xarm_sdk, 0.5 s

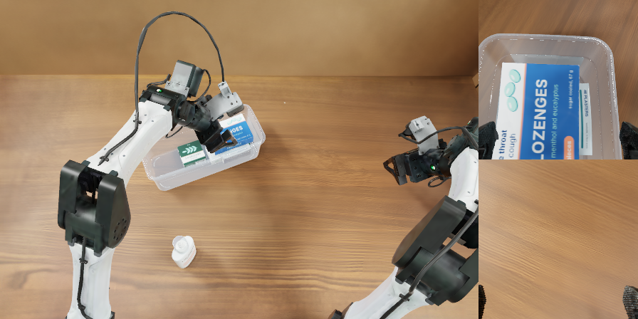R 393 -445 126, 50 23 -83, 38 -93 -2, 91. L 476 -11 131, 23 -59 -78, -91 -40 4, 85. Camera -17 -37 903, 47 -1 -88, 0 -100 1
right.set_servo_cartesian([392.9, -444.7, 125.6, -178.3, -33.4, 21.1])
right.set_gripper_position(834)
left.set_servo_cartesian([475.7, -11.1, 131.2, 177.3, -38.9, -64.6])
left.set_gripper_position(778)

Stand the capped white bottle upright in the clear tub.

right.set_servo_cartesian([392.9, -444.4, 125.9, -178.4, -33.4, 21.2])
right.set_gripper_position(840)
left.set_servo_cartesian([404.7, 13.8, 175.5, 178.7, -33.8, -56.9])
left.set_gripper_position(672)
